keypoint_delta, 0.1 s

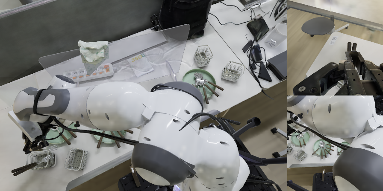R -460 750 78, -55 53 -64, -76 1 65, 14. Camera 1039, 0 92 38, 100 0 0

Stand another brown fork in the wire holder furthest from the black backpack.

R479497492475473502497472485
